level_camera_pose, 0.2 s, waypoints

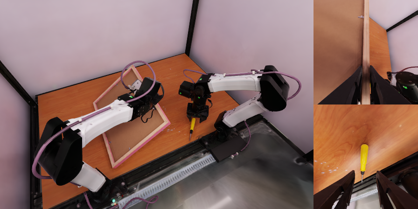R 199 719 509, 2 100 -6, 97 -3 -22, 44. L -26 575 532, 13 62 77, 73 -59 35, 15. Camera 782, 0 76 65, 100 0 0
R550680377502600494597497478044 L493644383513562577573441535015

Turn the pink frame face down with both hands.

R549681380501600498596498471044 L496637385516558580567434534000
